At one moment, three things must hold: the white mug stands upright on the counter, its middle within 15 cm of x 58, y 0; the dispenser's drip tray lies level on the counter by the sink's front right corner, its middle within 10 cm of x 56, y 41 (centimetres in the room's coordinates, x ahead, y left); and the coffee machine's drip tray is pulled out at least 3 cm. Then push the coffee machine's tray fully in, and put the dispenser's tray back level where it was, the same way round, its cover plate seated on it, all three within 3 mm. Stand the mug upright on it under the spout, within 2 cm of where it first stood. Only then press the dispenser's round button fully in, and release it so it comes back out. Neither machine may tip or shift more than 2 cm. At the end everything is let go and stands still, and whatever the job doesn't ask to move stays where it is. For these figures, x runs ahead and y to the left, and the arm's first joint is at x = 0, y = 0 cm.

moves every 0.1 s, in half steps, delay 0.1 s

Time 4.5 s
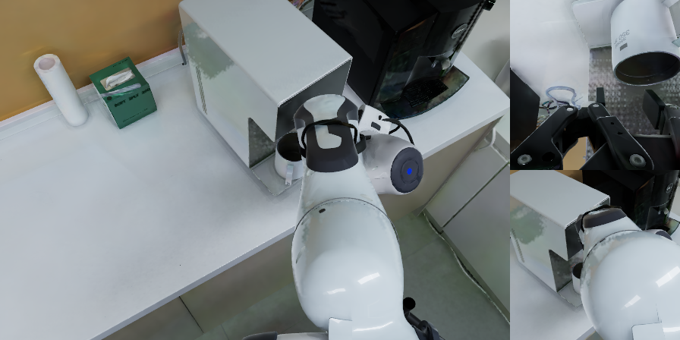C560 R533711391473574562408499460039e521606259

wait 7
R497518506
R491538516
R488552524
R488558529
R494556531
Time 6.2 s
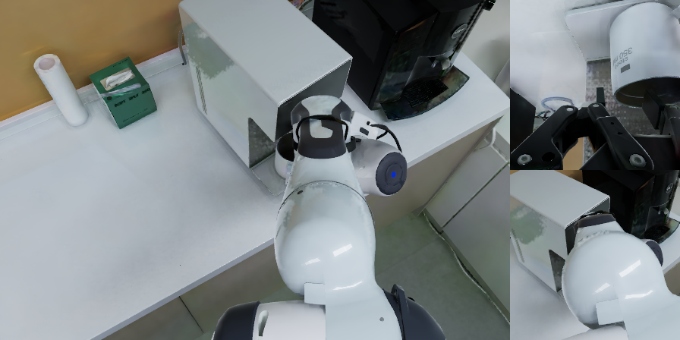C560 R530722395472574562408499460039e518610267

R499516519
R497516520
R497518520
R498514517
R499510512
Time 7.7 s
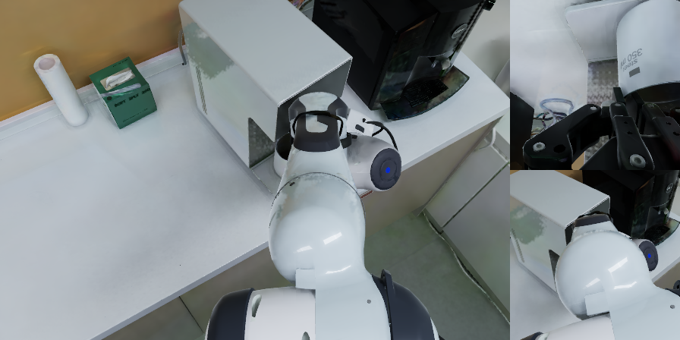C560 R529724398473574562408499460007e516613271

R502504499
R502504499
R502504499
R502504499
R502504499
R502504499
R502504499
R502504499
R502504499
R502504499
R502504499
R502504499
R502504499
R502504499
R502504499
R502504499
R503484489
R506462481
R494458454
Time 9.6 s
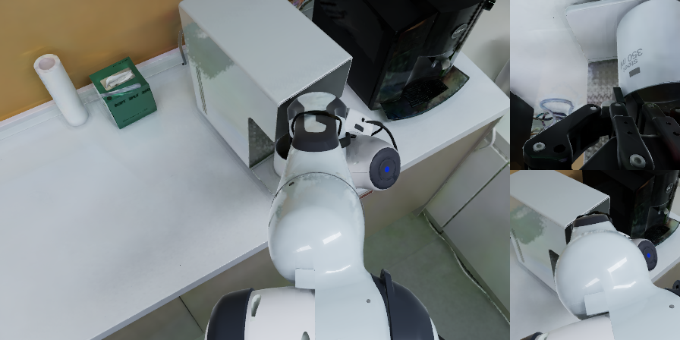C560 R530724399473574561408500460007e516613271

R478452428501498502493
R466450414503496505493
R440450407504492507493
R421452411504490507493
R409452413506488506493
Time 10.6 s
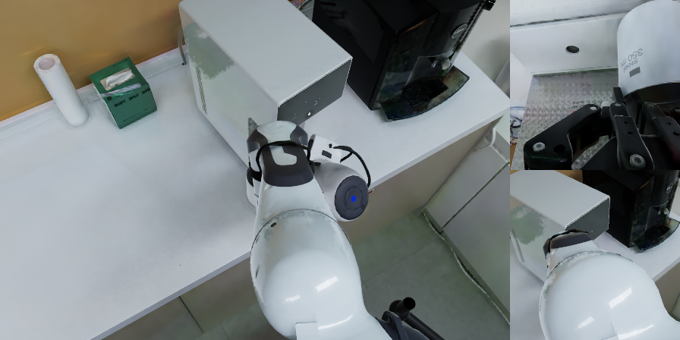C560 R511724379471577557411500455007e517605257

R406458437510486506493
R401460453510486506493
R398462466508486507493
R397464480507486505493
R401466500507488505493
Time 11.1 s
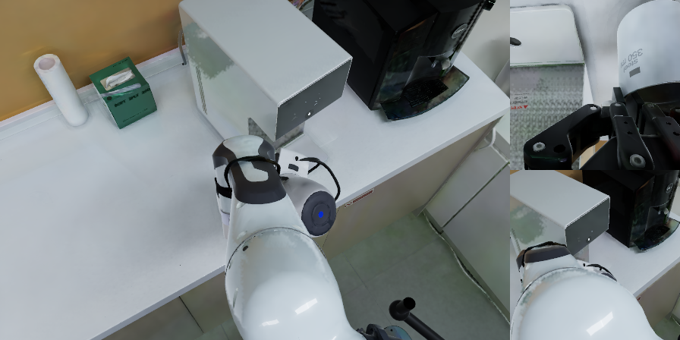C560 R494724371466577554415500448007e515604253

R402466520507488505493
R405470539508490507493
R408476553506492506493
R408482562504492507493
R408484566503492505493
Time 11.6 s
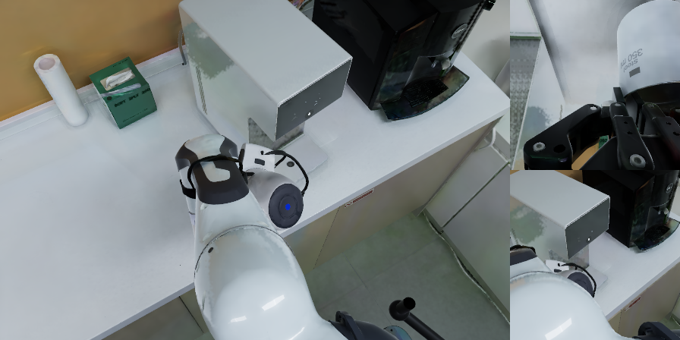C560 R477723373462576553420501440007e510606255

R431480553503494505493
R437486547504494507493
R445490541504496507493
R446490540504496507493
R452484534505496509493
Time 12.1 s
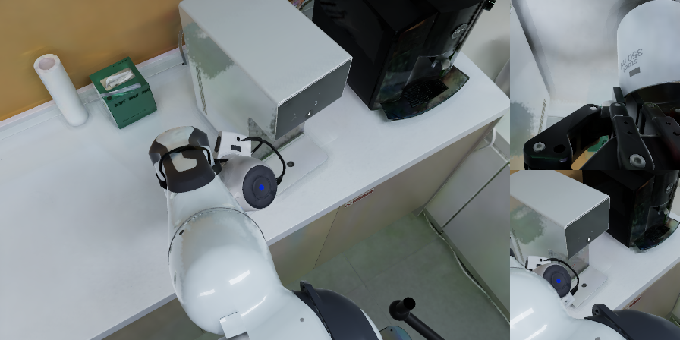C560 R467727381461576551422502437007e504610262

R464486526503498510493
R474486518503498510493
R480486513503498510493
R481490508503498510493
R482492505503498510493
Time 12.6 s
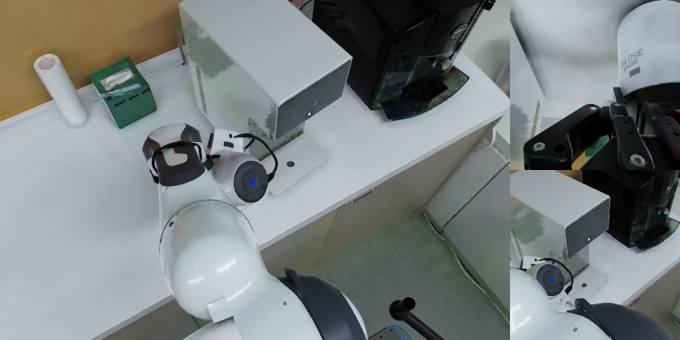C560 R463730384460576551422501437007e501613266

R486498503504496507493
R485504501504494507493
R487510500503494505493
R488510499503494505493
R487510498502494504493
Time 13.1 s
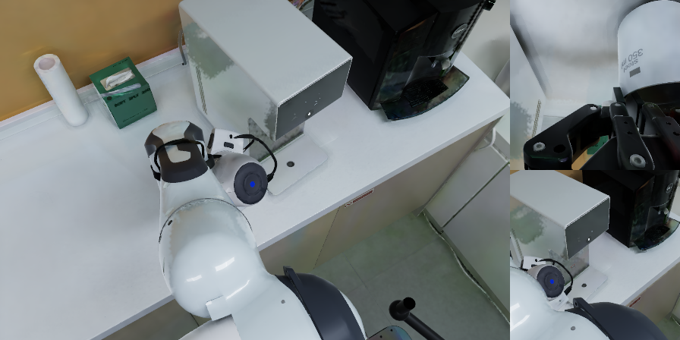C560 R463730385460575552421501438007e501614267

R489510497500494504493
R489510497500494504493
R489510497500494504493
R490510494500494504493
R490510494500494504493
R490510494500494504493
R490510494500494504493
R490510494500494504493
R490510494500494504493
R490510494500494504493
R490510494500494504493
R490510494500494504493
R490510494500494504530
R490510494500494504530
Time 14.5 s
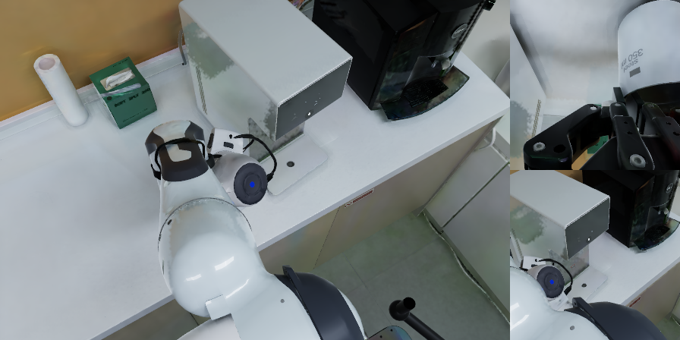C560 R463730385459575552421501438008e501614267

R491510496500494504528
R494494501502496504520
R495476507505498504512
R497470508505498504500
R498474505
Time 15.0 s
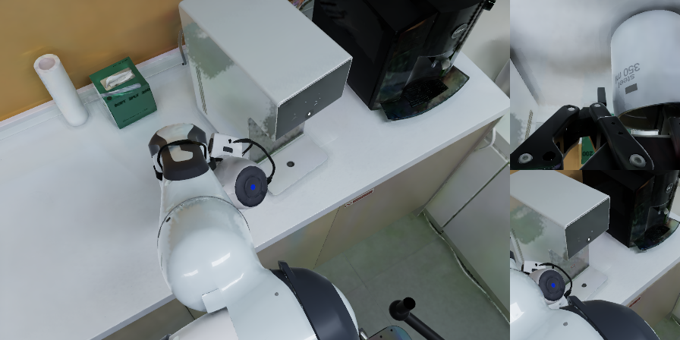C560 R461734384458575550423499436037e500616268

R500480500
R500486496
R501492493
R502500490
R502504490
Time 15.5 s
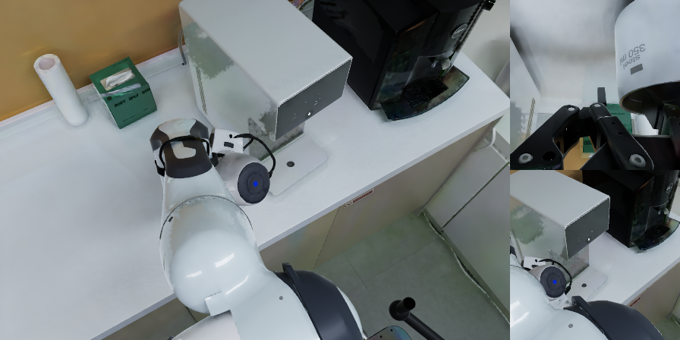C560 R461731386456574552423499436037e501615268

R502506490
R513482477
R526456464
R549438451497508506500
R567428442491516514500
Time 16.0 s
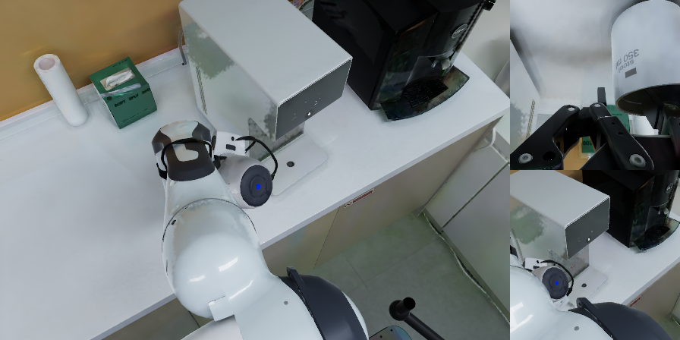C560 R463729383456574551423499436037e503613265

R576448446485526524500
R577470453480532531500
R573492462478536535500
R570504470477538537500
R567508476478540539500
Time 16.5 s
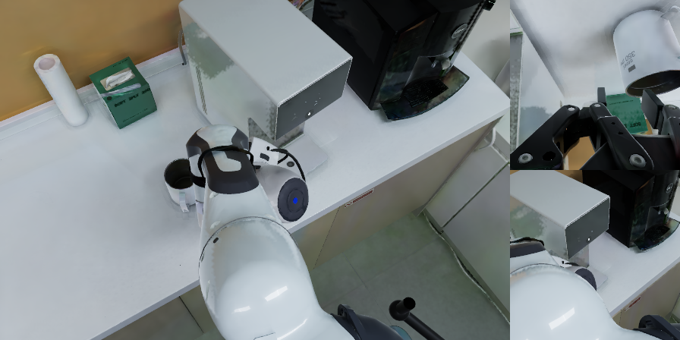C560 R476722375454571553416483449037e512606256

R564506480478540539500
R565504482478542539500
R565502482476542540500
R566504483476542540500
R567506485478540539500
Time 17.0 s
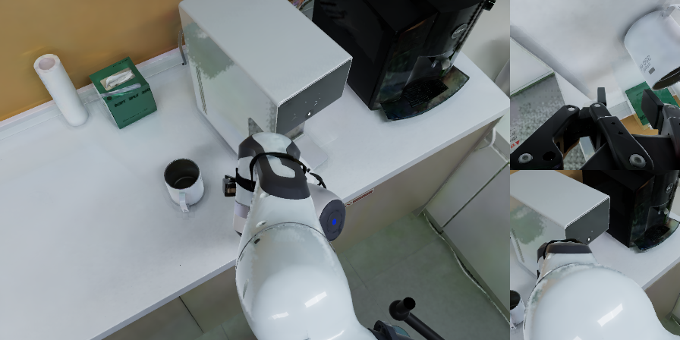C560 R489724372451567555413458474037e517604254

R569510489478540539500
R571514492479542541500
R572520496479542541500
R575524501479542541500
R577530505479540541494
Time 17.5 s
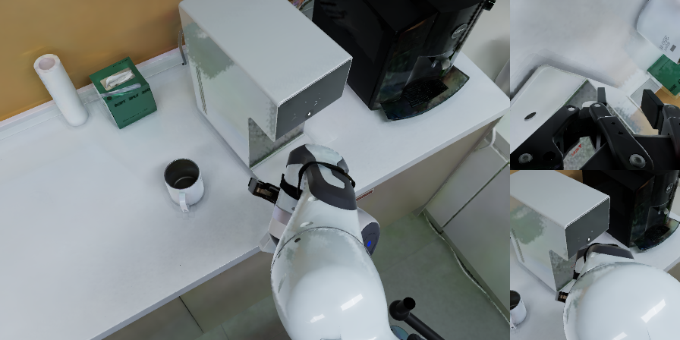C560 R502726369449561560423437499037e521604254

R580536510478540539494
R582544513476542540494
R581550516476542540500
R581554516476540540495
R581556516476540540500
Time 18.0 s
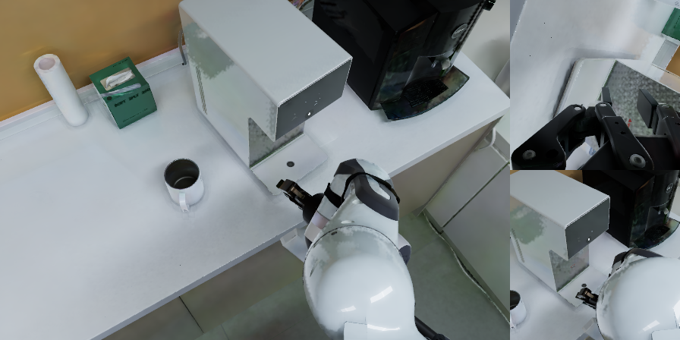C560 R517729369450555567443421523029e524605257

R577558521478534535500
R570556526479526529500
R559552530483518523500
R549548533484514517500
R537546532486506512500
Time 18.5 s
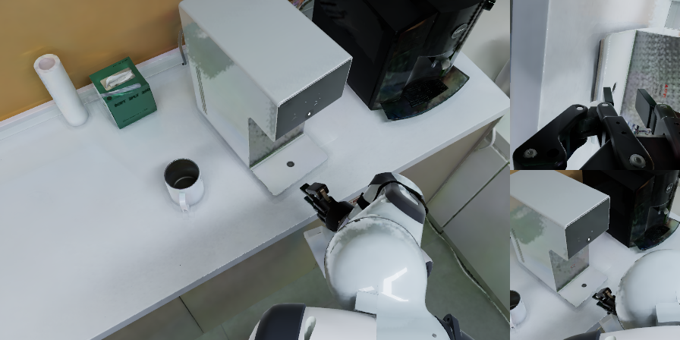C560 R529735370451551571464415537026e526608264

R530544532489502508500
R524542528489498506500
R520542525488496504500
R519540524488496504500
R519538524488496504500
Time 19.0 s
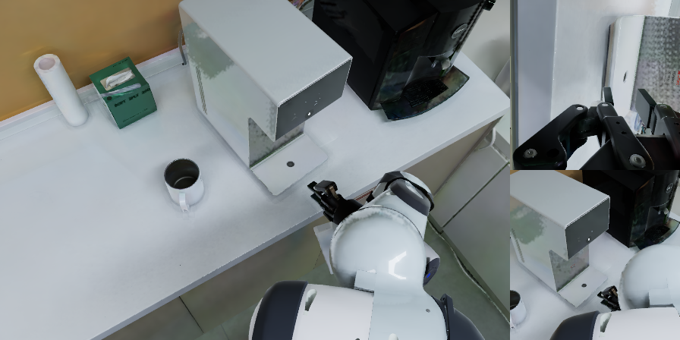C560 R533739373450551570467414539026e527611270

R520538521490496503500
R519536519490496503500
R515532515490496503500
R511528512490498503500
R508524511490498503500
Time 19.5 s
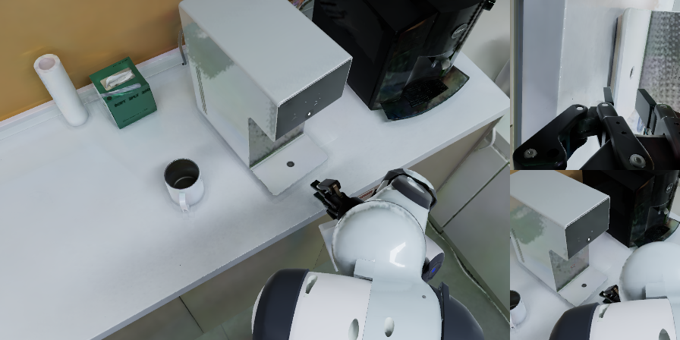C560 R535741375449551569467414538026e527614273

R507522510490500503500
R507522510490500503500
R506520508492500502500
R506516506494500501500
R502510504
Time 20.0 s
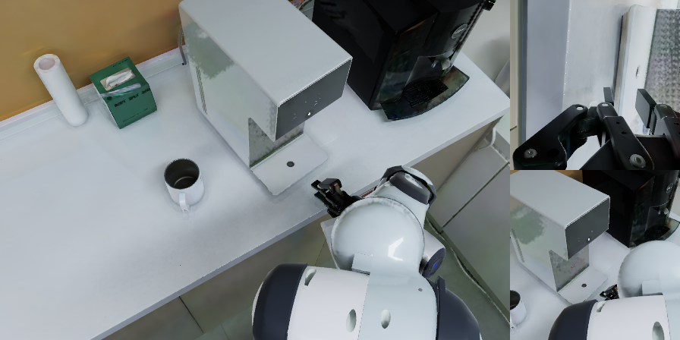C560 R536743376448552568467415541026e527615275

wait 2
R499496498
R499494498
R499494498
R499494498
R499494498
R499494498
R499494498
R499496498
R492502502
R486510507
R480518513
R474524518500502500500
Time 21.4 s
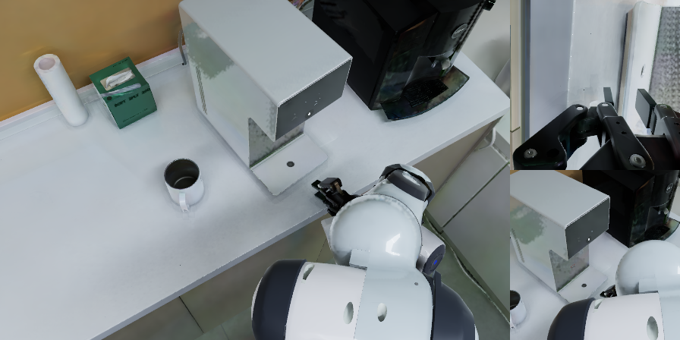C560 R536744377448553567468415542026e527616277

R472528524
R474534527
R477532533
R478530536500504496500
R481526537500504496500
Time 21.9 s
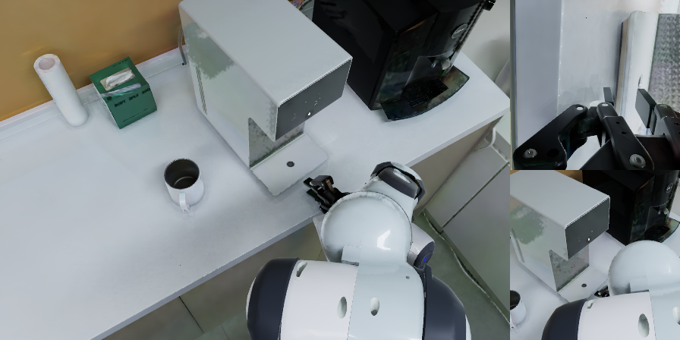C560 R531745379446552567469414541026e526617278

R482526539498506496500
R482524539497506495500
R483524536497506495500
R486524530497504495500
R489524526496504497500
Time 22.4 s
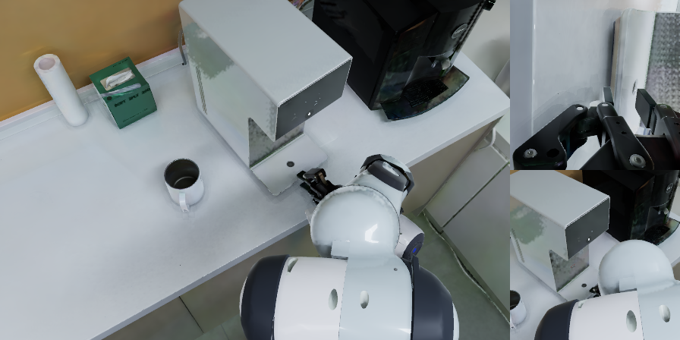C560 R527745384447551567469414541026e524619280

R491526525496506497500
R492526527496506497500
R493526522495506496500
R492524523495506496500
R489522526498506496500
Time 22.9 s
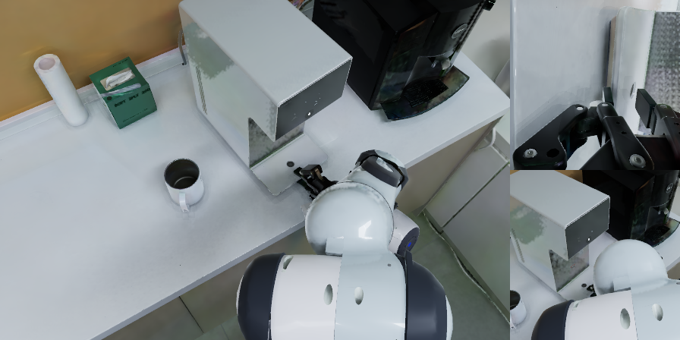C560 R526746386447551567469414541026e523620281

R489520526498504496500
R490520523
R492518520
R492516520
R493514517
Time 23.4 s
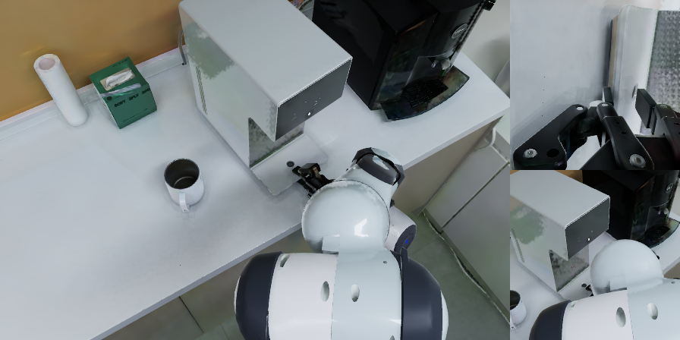C560 R525747388447552567468415541026e523621282

R493514517
R494514514
R495510512
R498510505
R499510503
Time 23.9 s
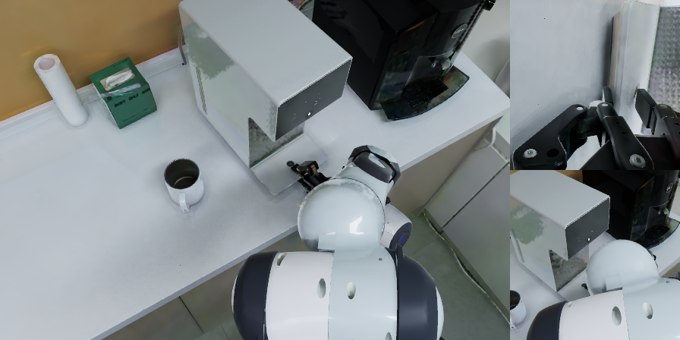C560 R524747390449553568468415542026e522621283

R499510503
R499510503
R498510501
R498510501
R498510501
R498510501
R498510501
R498510501
R498510501500500500474
R498510501500500500474
R496508502500500500477
R497506504500500500479
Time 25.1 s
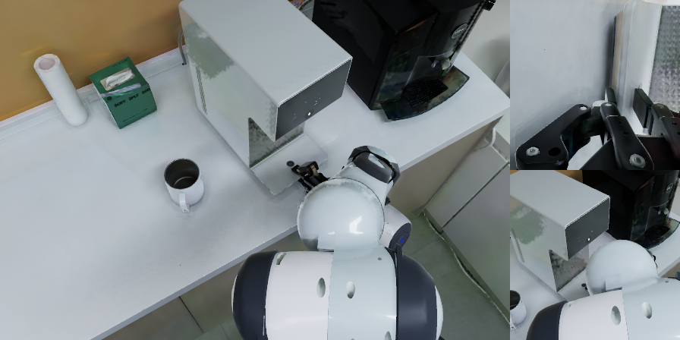C560 R524748390449553568468415542021e522622283

R497506504500500500479
R497506504500500500479
R497506504
R497506504
R497506504
R497506504
R500498500
R501492497504500503490
R505488493
R509482486506500503490
R513480482507500505490
R516478475507500505490
R523476470508500507490
R526476464510500506490
R532474458510500506490
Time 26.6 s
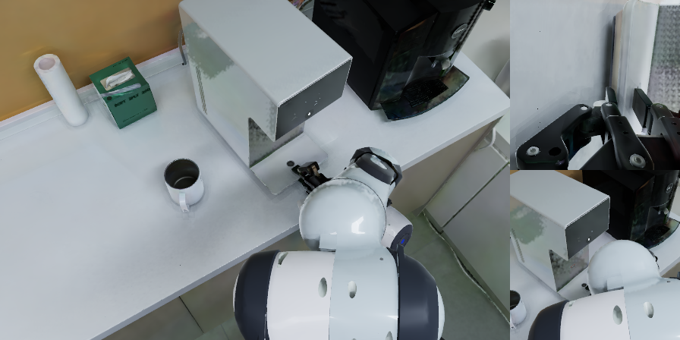C560 R524747389448551568470414542020e522622283

R536474452511500503490
R539468445514500506490
R543460441516500509490
R548448436524500515490
R549440434530500518483
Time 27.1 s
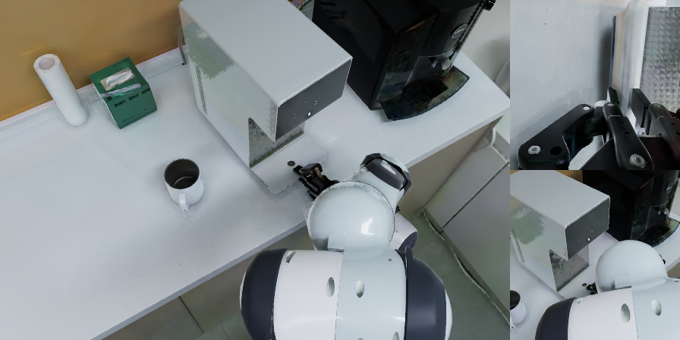C560 R526745388445545570474411537016e525621283

R540414447538500525485
R529396460544500529486
R506374465548504531489
R489356467551506532489
R459376452539508522489
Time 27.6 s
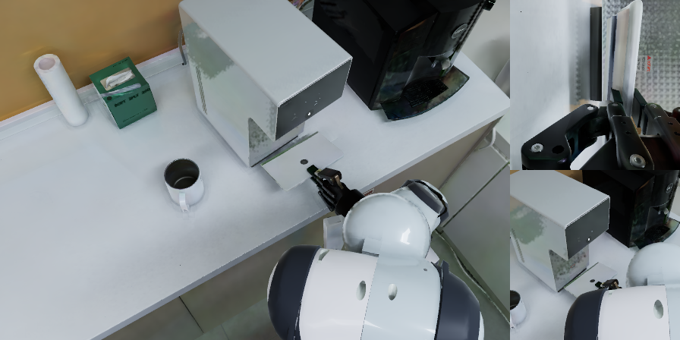C560 R532734385440521578490402518011e531620281

R437400436527508513490
R420420422520508508490
R435434428515506503490
R435442424514506501490
R435448424512506501490
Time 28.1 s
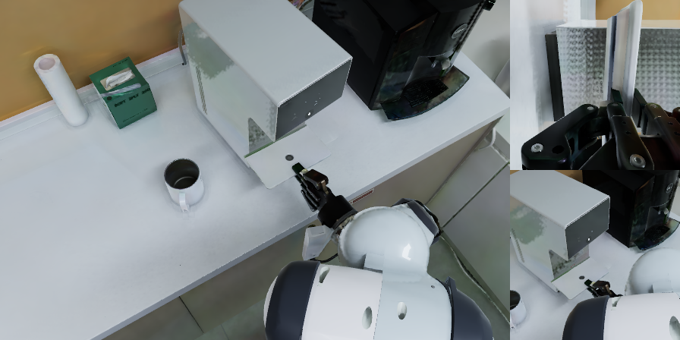C560 R522724380442508581498400508011e530615275

R427452418511508499490
R441456427508506498490
R439458428508506498490
R445458430507506496490
R448460432507506496490
